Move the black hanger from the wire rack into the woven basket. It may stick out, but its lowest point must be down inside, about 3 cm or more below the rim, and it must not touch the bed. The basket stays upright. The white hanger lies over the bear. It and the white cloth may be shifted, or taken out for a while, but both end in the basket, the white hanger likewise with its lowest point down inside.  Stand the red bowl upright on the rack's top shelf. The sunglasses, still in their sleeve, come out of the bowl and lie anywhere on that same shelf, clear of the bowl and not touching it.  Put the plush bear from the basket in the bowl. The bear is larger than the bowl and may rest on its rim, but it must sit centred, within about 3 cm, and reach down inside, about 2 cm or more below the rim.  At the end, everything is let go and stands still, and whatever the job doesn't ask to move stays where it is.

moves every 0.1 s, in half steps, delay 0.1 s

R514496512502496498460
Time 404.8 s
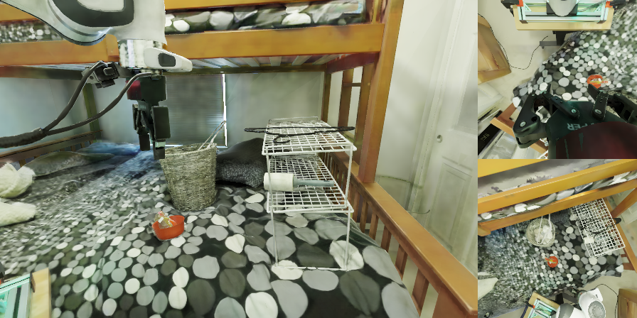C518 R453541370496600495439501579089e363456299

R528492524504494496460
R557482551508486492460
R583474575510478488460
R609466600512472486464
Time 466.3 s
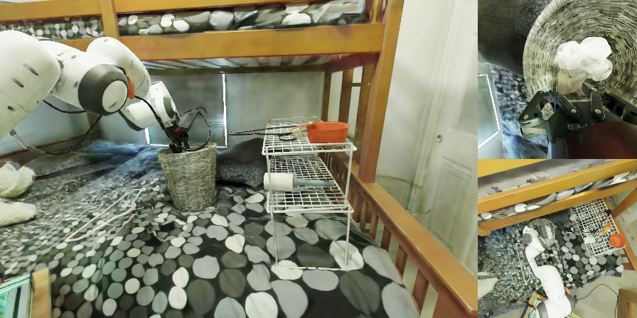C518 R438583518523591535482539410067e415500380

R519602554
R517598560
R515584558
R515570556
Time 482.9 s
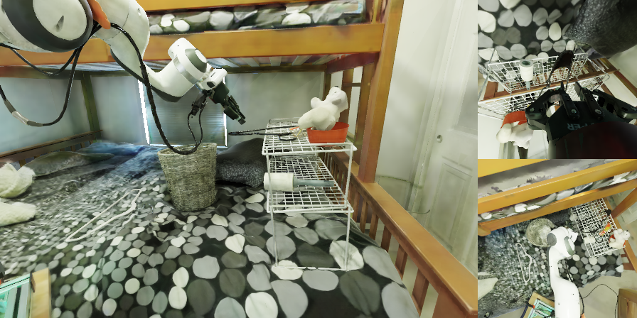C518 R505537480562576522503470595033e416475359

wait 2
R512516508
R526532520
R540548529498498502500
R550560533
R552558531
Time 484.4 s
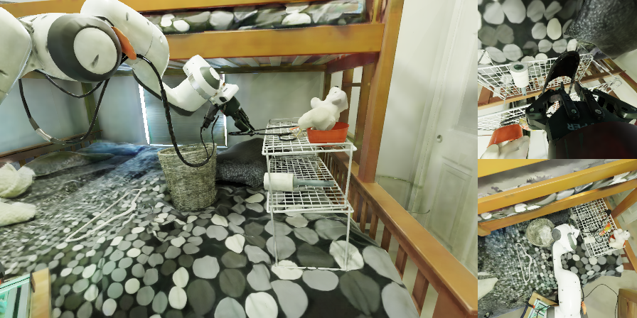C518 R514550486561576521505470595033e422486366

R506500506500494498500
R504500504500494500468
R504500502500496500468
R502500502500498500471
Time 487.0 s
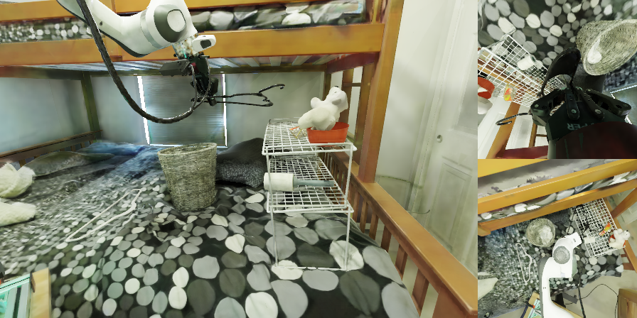C518 R475520463530591530424504565007e399458337

R421512439462434481494
R423512441464434481494
R423512443464434479494
R423510445464434479494
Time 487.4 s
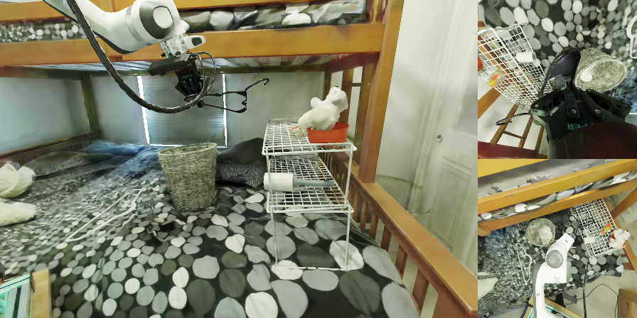C518 R466521459528592525408519533007e394456334

R421510445464434479494
R423510447464436479494
R427510449464436477494
R435512457462436475494
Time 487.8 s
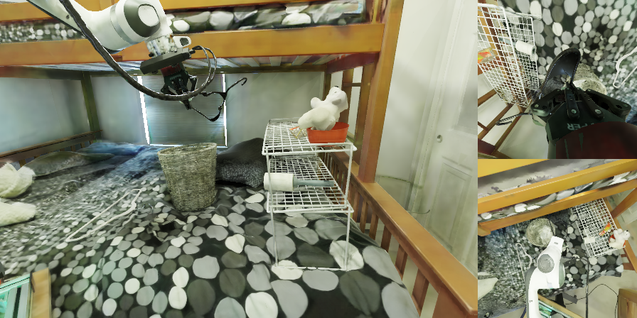C518 R455522456529593521405530496007e389455331

R443514465462438473494
R456518481460442467494
R468522496461444463494
R482528518461448459494
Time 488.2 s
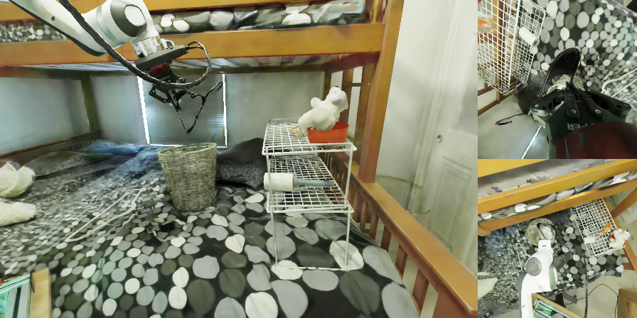C518 R448524455534593515416538461007e387455331

R493534538461450457494
R505540560461454457494
R511540578461456457494
R513546594461458459494
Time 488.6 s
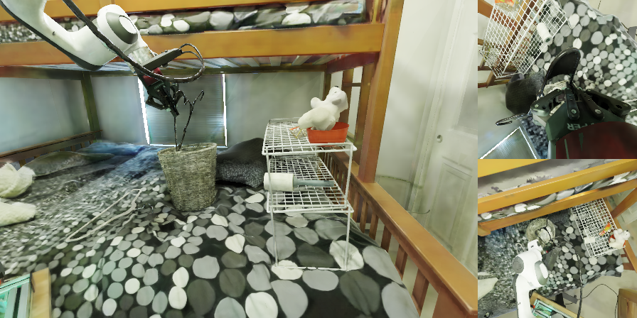C518 R446530461550586509438543434007e390457338

R512550604463460459494
R506562612465464463494
R500570616466470468494
R496576606470478474494
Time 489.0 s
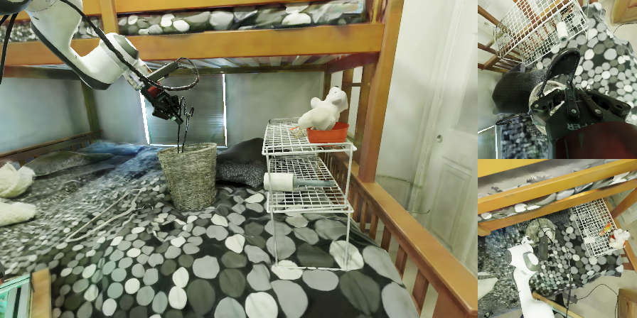C518 R446540475563577506462538416007e398465353

R497580596474484478494
R499578576478492484494
R503576560482496486494
R503568548486500488494
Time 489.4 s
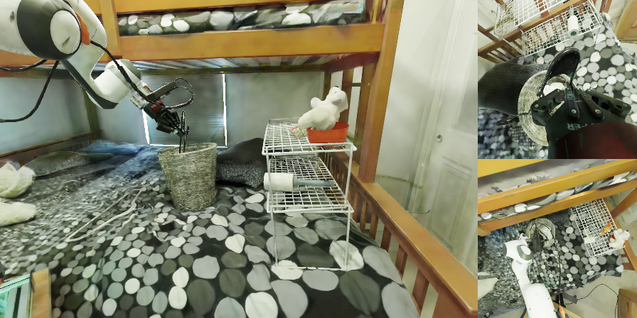C518 R443555486568574501471528409007e402476368

R505560540490502488494
R506542530494502488494
R506528524496502490494
R506510516498502490494
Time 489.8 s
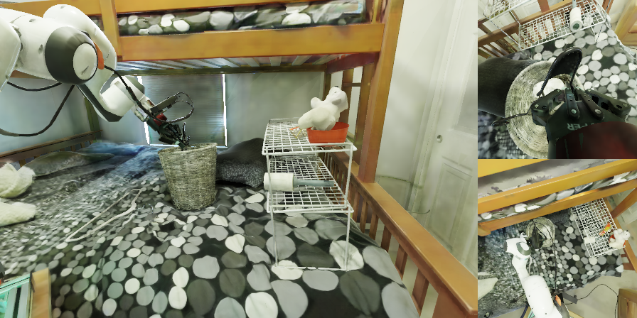C518 R443565490569572497471524407007e402484375

R506500510498502492494
R504494508500502492494
R504492506500500494494
R504494504500500494494
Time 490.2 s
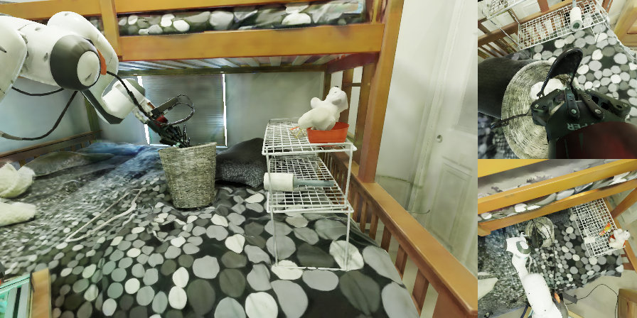C518 R443566491570572496471523407007e402486377

R504494504500500494494
R504494504500500494494
R502494502
R502496502
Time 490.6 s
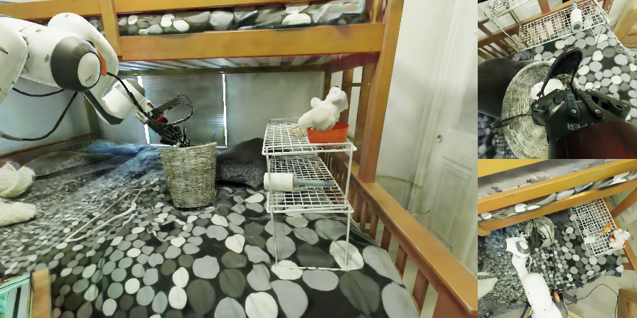C518 R443566491571570496472524407007e401487378

hold
hold
hold
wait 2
R500498500502502500528
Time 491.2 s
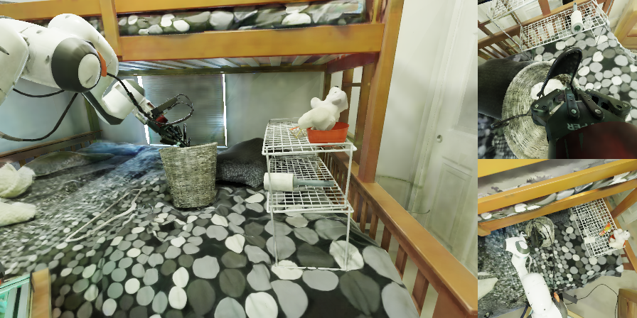C518 R443565491571570496472524407007e401487378

R500498498502502500528
R500498498502502500526
R500498500502500500516
R482482496504500498506
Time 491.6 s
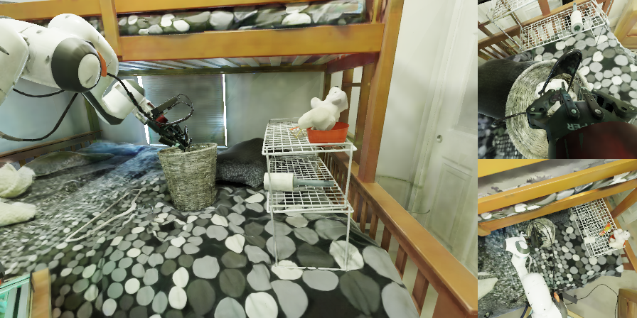C518 R443565491571570496471524407035e401487378

R462466491506500498500
R428446479514506502506
R401430465518512504506
R377440442526528514500
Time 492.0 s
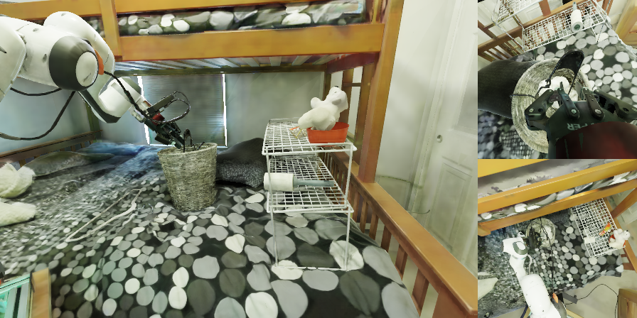C518 R436561493571570499470530410041e399485376

R365456426532540524500
R363474418536548531500
R369486414536552533500
R377496414538554533500
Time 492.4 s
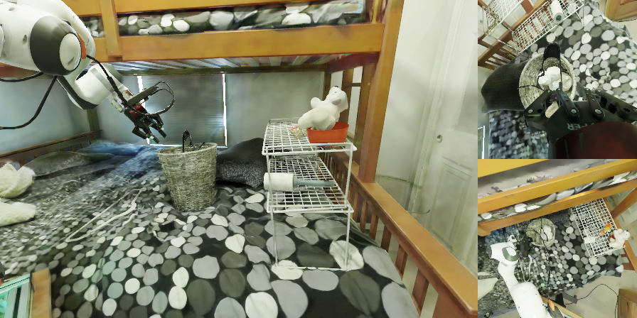C518 R415555486561579498447540425041e394477371

R379502414538556533500
R385514416540554533500
R391522414542554533500
R401536411544554533500
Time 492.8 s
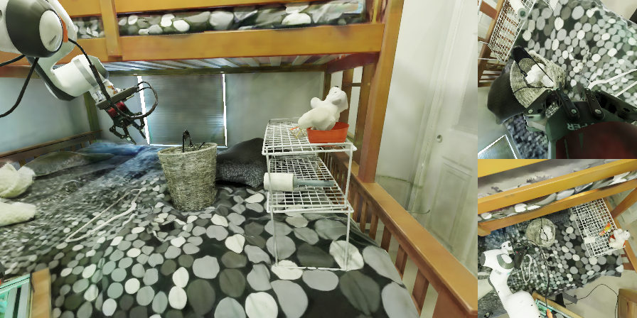C518 R397557478547588500423541452041e391470363

R409546405544554533500
R419558399544556533500
R426566395544556531500
R434576391544556531500
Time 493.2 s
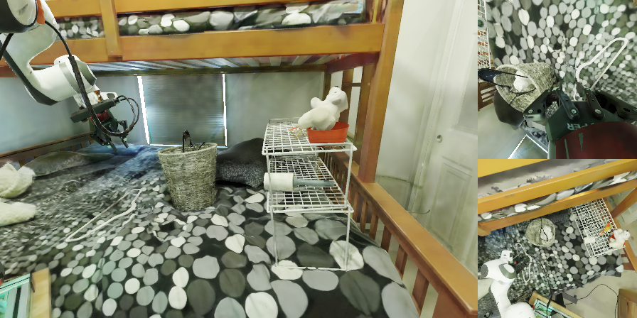C518 R382565470533594509407534485041e388463354

R440584389544556529500
R444598385544556529500
R448608385544556529500
R458622393540550525500
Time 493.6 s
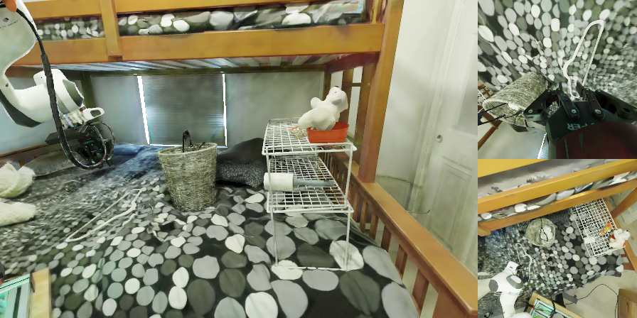C518 R370580458523595522403519518041e385459346

R465622405534542520500
R475596428524530518500
R477596448514518514500
R483602464508510510500
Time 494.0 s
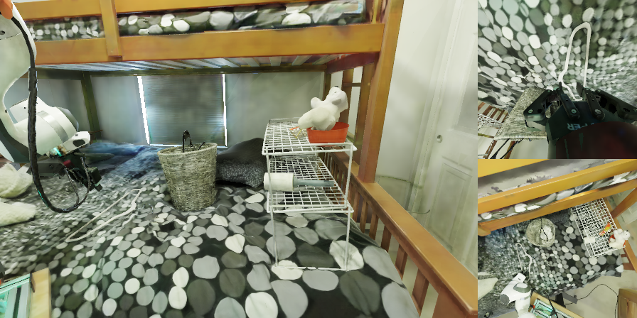C518 R367597446521592532407508537041e385460348

R484604474506506508500
R484604478502504508500
R484582490500502506500
R484560498
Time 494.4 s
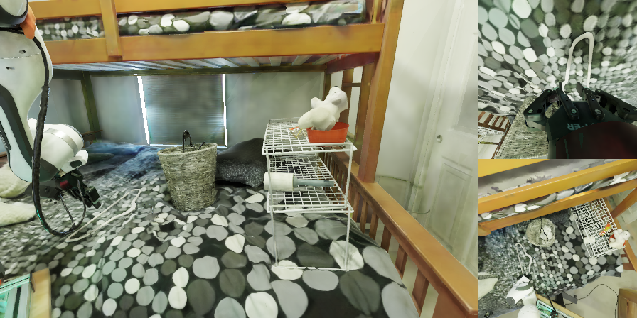C518 R366611442520592533408506539041e387464356

R486534504
R490516504
R492504504
R494498502
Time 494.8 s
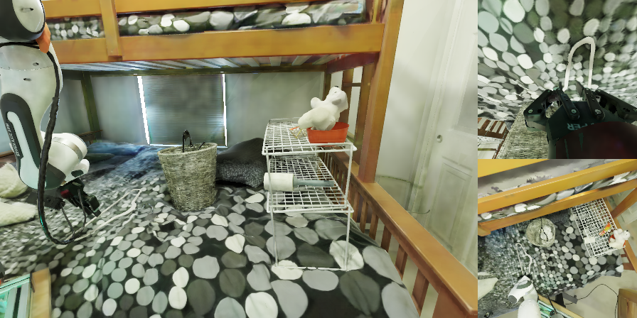C518 R365616442519592533408505540041e388467360

R496496500
R496498498
R498498498
hold
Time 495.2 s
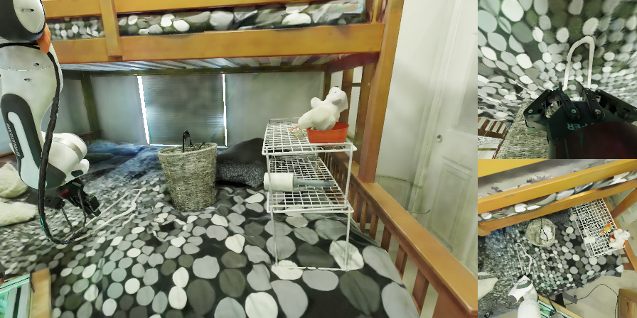C518 R364616443519592533408505539041e388468361

hold
hold
hold
hold
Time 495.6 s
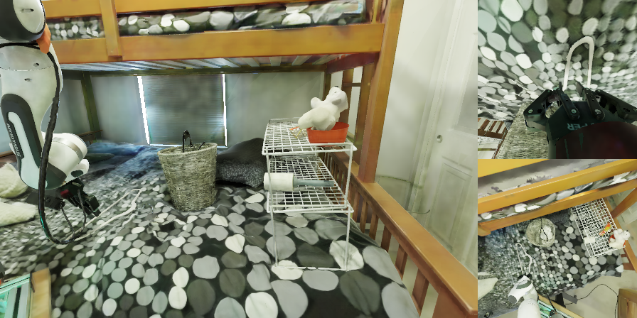C518 R364616443519592534408505539041e388468361

hold
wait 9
R504516506
R506534514
R508558524
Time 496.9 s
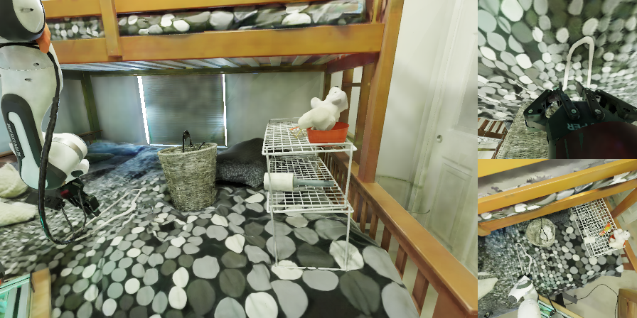C518 R365616442519592534408505539041e389468362

R507578534
R503586538498502502500
R501588542
R499580538
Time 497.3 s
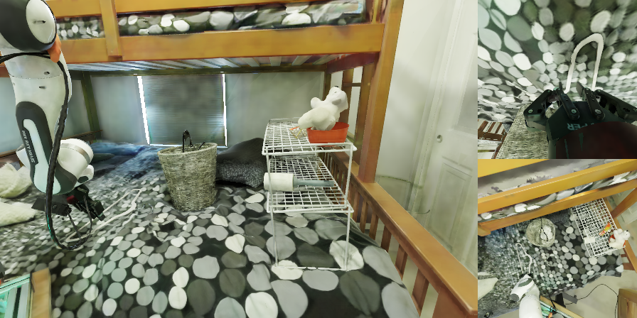C518 R367624445519592534408505539041e390473367

R499572536
R500558532
R500548528
R498536524
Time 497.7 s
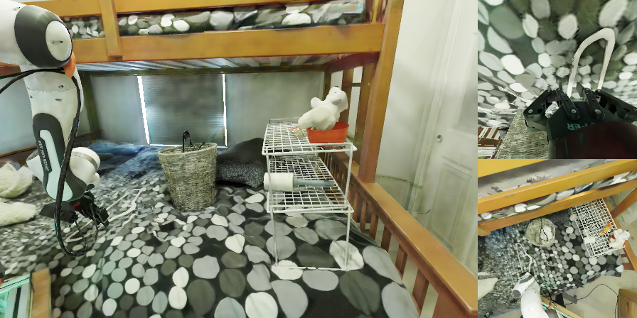C518 R368631447518592533408504539041e391478372

R496526518
R496520516
R498518514
R498518514
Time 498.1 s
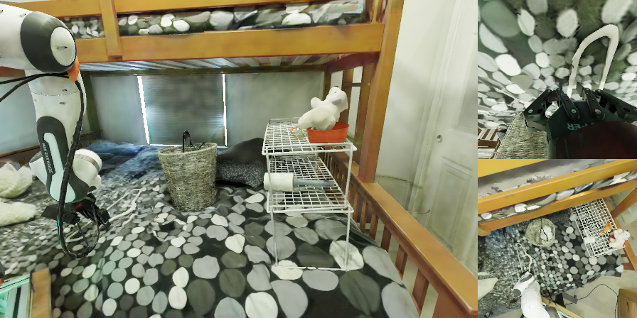C518 R368632448518592534408504539041e392480374

R498518512
R498516510500502498460
R498512508500502500460
R500508504500502500464
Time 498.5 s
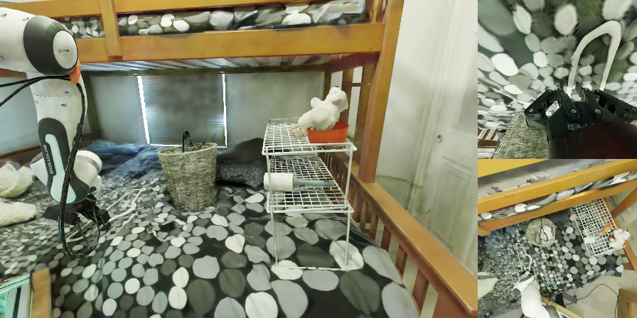C518 R368633449519592534408504540027e391481375

R500506500500500500474
R500504498500500500484
R500504496498500500487
R500504496498500500487
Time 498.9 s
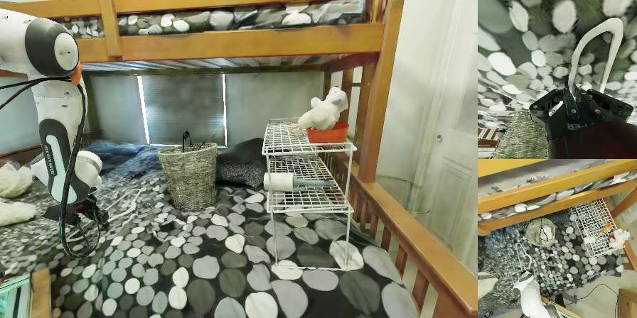C518 R368633450519592534408504540014e391481375

R500504496498500500487
R500504496
R500504496
R500504496
R500504496
R502482496
R506460498496500498490
R512412498494498494490
R518366498492496492490
R526318494492494488490
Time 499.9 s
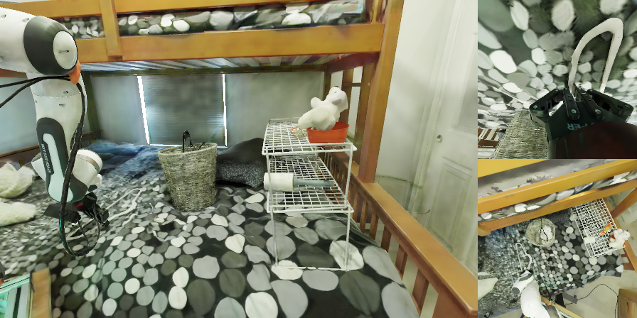C518 R368629452520593531409506540014e391478372

R534288487492492486490
R542276477492490484490
R546276469492490482490
R555284463490490480490
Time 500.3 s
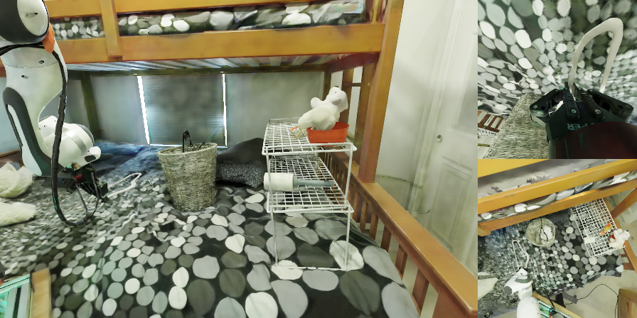C518 R370601455523593528408511538014e387466356

R559292461488488480490
R569300463484486478490
R579306465482486476490
R592316469480484474490
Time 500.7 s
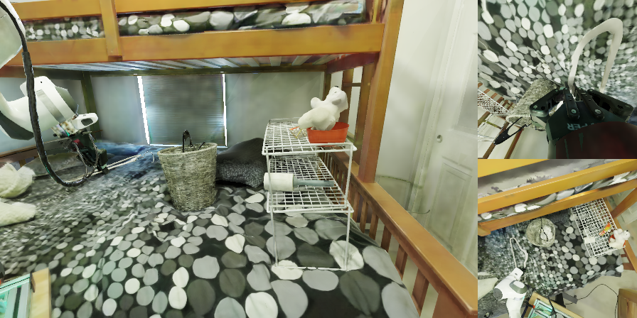C518 R378573453532592523409523533014e381456338

R600322477478484474490
R612334482474482474490
R620344486472482474490
R630356488470482474490
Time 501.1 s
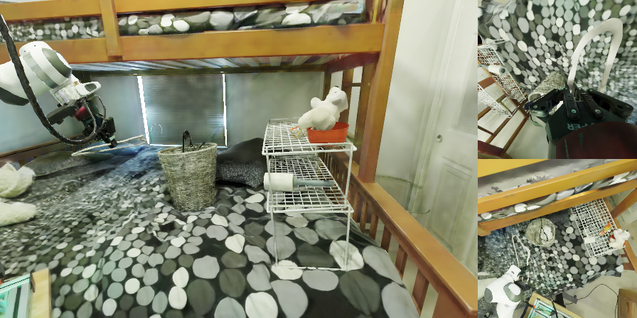C518 R396545452546588514412542523014e378454328

R636364488468480472490
R644370494464478467490
R646374500463476465490
R638392524459468461490
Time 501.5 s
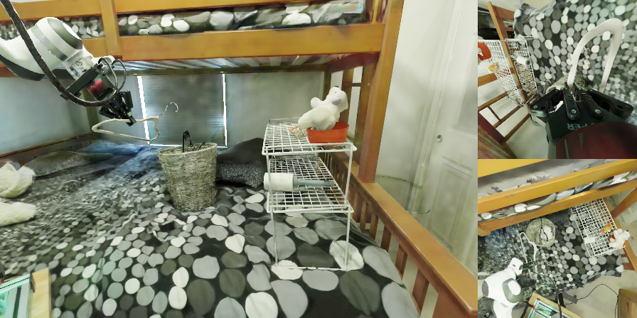C518 R415528450558581506419557510014e379454328

R629410548455462461490
R607446576451456461490
R587476597451454465490
R562506613448452467490
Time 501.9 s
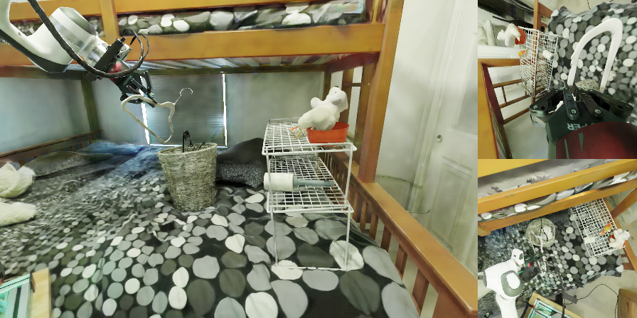C518 R433517458574568503434573482014e384456337

R544522623448450469490
R528534628448450471490
R522540628450452475490
R518550626450456477490
